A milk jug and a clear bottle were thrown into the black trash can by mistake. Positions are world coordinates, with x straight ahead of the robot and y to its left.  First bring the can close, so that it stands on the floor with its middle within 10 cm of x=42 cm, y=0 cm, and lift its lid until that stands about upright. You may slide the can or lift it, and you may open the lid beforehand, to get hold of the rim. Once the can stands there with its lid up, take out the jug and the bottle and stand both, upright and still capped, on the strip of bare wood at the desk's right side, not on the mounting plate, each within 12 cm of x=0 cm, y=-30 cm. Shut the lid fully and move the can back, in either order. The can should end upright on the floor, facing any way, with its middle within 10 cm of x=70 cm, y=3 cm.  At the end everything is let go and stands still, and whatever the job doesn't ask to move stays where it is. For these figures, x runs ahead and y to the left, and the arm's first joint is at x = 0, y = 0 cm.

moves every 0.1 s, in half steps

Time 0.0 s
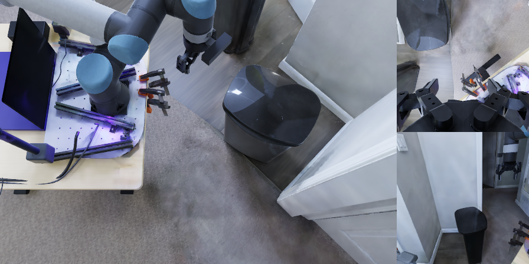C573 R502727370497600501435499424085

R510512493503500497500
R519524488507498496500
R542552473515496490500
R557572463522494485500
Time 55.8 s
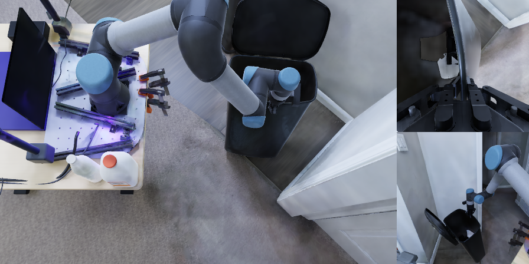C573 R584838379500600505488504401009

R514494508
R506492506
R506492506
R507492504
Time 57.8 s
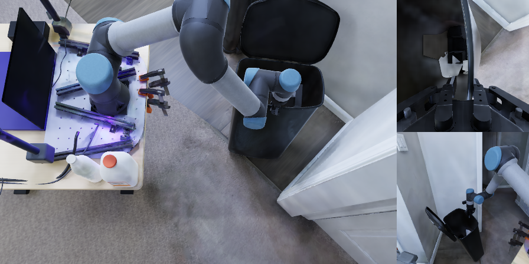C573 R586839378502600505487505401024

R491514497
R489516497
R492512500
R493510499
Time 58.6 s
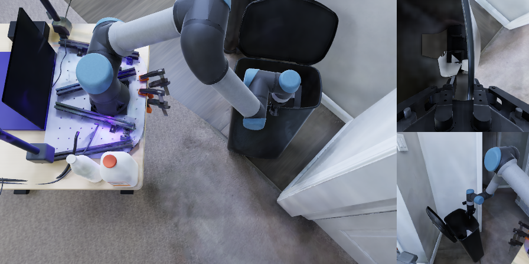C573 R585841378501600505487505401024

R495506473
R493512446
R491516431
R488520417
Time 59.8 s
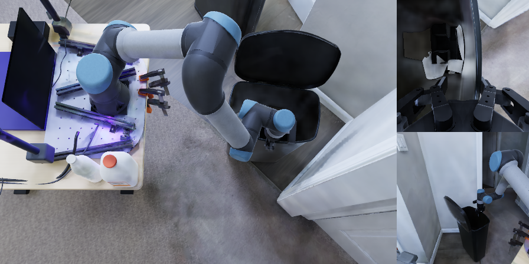C573 R580850345500600505487505401055

R503502489
R503500497
hold
hold
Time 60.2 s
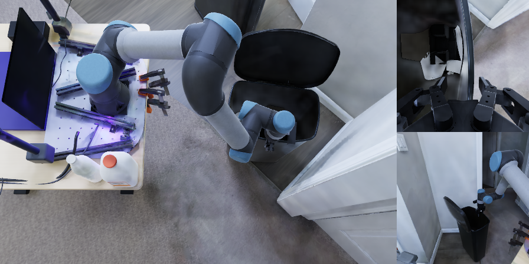C573 R580850343501600505487505401056

hold
hold
R500482500
R500466500
R501428501
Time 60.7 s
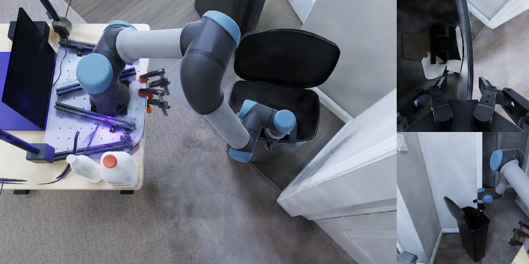C573 R580847343501600505487505401056

R503402503
R505374515
R506368531
R509366561
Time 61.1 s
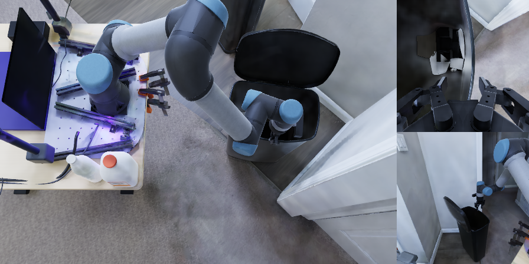C573 R581826347501600505487505401056

R511370582501500499500
R512372597
R514372599
R513372600503500500500
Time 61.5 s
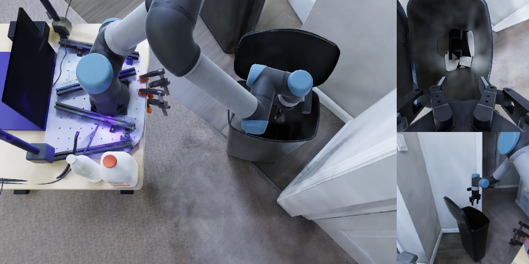C573 R583804363500600506487506401056

R513372600
R513374600501500499506
R515372600501500499506
R515372600501500499507
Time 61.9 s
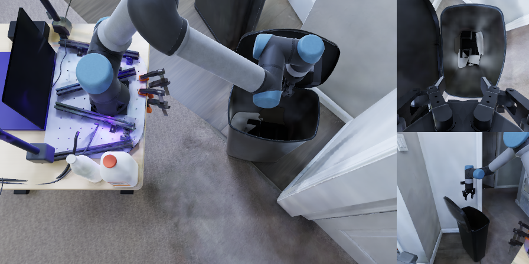C573 R585785379500600507487507401062

R514372601
R513380606
R513384611501500499500
R515408627
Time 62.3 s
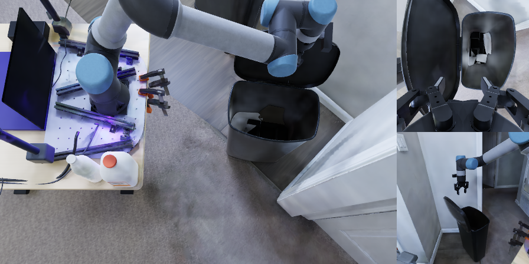C573 R587765397500600508487508401063

R516428640
R516462637
R515484624
R508500590
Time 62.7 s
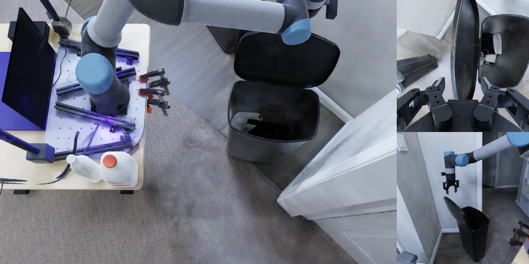C573 R591756421501600508487508401063

R505502565
R501502528
R499502513
hold
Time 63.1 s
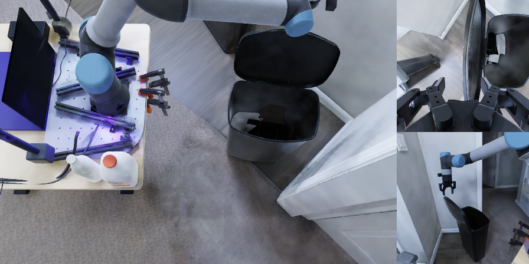C573 R592756429501600508487508401063

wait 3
R504514501
R510530501501502499500
R516558501
R516574501500504497500
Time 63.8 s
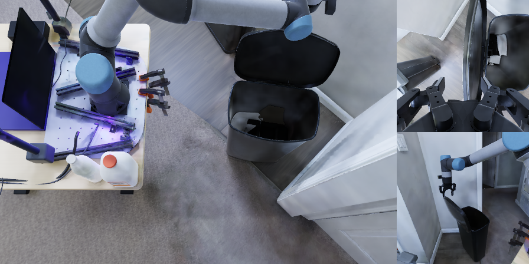C573 R593763429502600509486509401063

R510576498
R501568496
R495540476504500501490
R493518455508500500490
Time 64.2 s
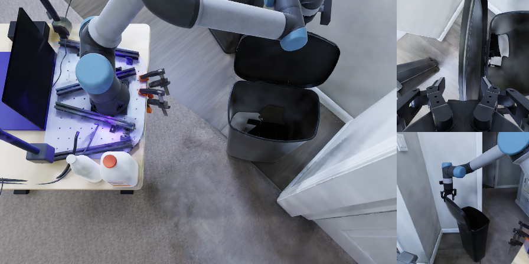C573 R594773427502599510486510402058

R490498424514500500480
R486492410517500497489
R484492391520500497487
R484496386521500495500
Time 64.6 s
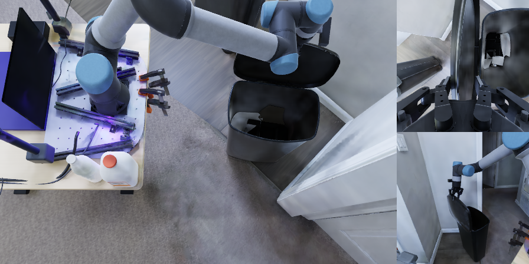C573 R592773413503598519486519403042

R484508377524500495500
R481516375527500495500
R481530372528500494508
R481538372528500494508
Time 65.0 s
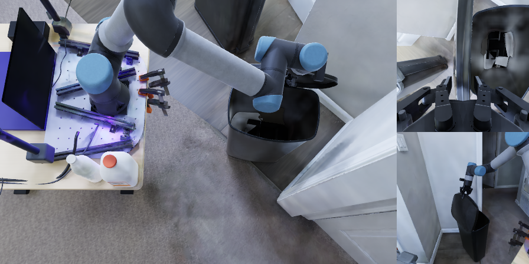C573 R588778387505593537486537408043

R485554376530500492514
R486568382530500495507
R484584391530500495513
R485592397528500496507
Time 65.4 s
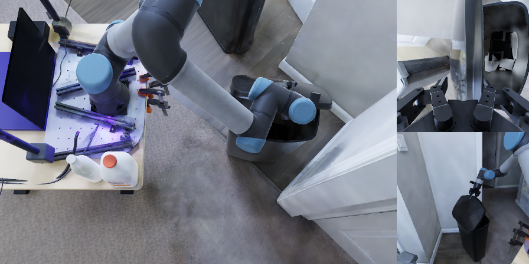C573 R585791366509584553488554417057

R485602408528500496515
R488608417528500496508
R490610432525500497515
R493610441523500497507
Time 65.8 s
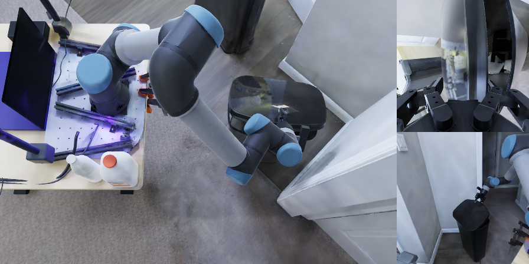C573 R583811352510574567489567427072

R495602456517500497513
R496596463514500497507
R498582473510500498509
R499572477510500498500
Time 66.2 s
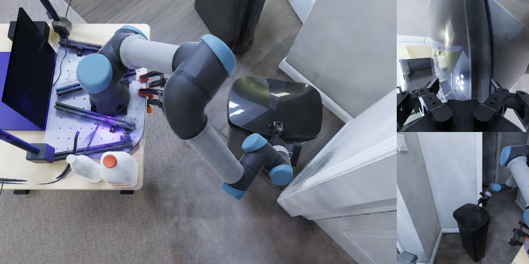C573 R582828345511568573491573433084

R500556483
R500546483
R499532480
R498522476
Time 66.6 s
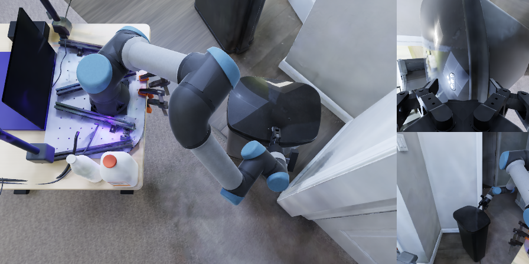C573 R582835343511566574491575434085

R495494465
R493470455
R491442442
R494428436
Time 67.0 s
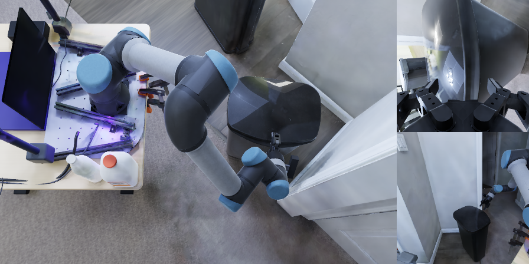C573 R580830335511566574490575435085

R494414436
R496408438
R496422452
R498440462
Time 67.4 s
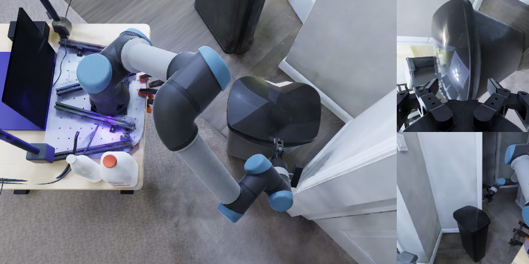C573 R579817325511566574490575435085

R499468480
R503482489
R503492494
R504492496
R503492497
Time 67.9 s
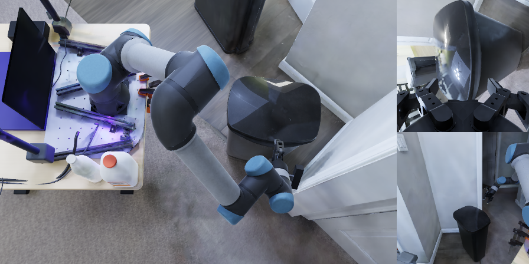C573 R578815324511566574490575435085

R503492497
R503494497
R501498499
hold
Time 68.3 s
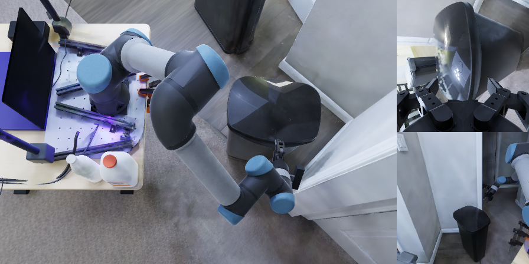C573 R579814324511566574491575434085

hold
hold
hold
hold
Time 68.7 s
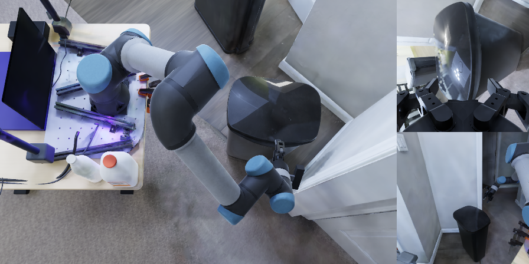C573 R579814324511566574491575434085

hold
hold
hold
hold
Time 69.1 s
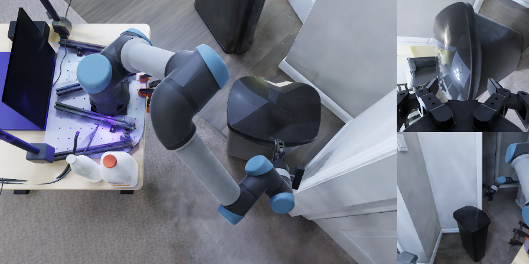C573 R579814324511566574491575434085

hold
hold
hold
hold
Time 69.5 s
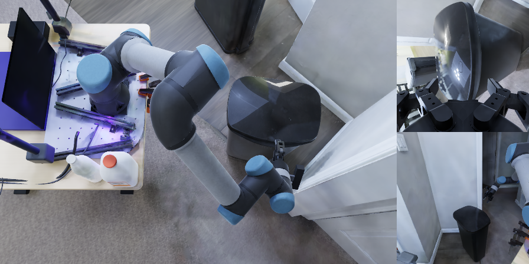C573 R579814324511566574491575434085

done
